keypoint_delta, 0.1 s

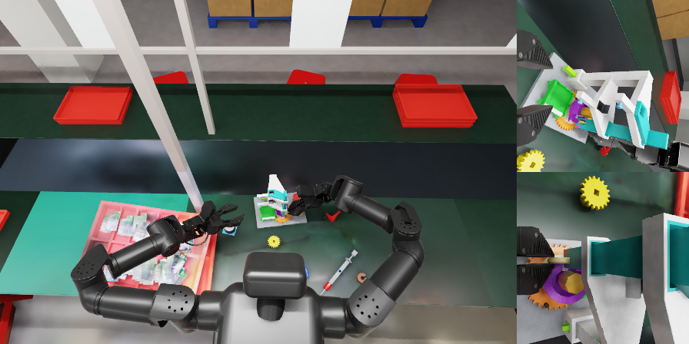R 128 1240 559, -57 82 -6, -12 -1 99, 8. L -111 1146 514, 67 53 52, 62 0 -79, 45. Camera 1319, -2 85 53, 100 2 0

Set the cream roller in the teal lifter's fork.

R498501500500500507502500492 L500500500503500496497500503
